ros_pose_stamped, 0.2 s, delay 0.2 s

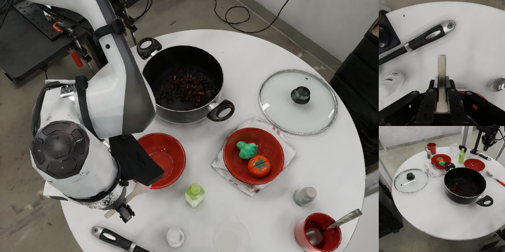R 665 -344 119, -1 1 -100, -100 10 1, 12. Camera 878 -336 774, -32 34 -89, 74 68 -1
pose: {position: {x: 0.6645, y: -0.3437, z: 0.1195}, orientation: {x: 0.671, y: -0.741, z: -0.006, w: 0.001}}
gripper: {position: 0.0118}

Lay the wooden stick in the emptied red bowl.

pose: {position: {x: 0.6387, y: -0.2671, z: 0.1190}, orientation: {x: 0.718, y: -0.696, z: -0.006, w: 0.001}}
gripper: {position: 0.0000}
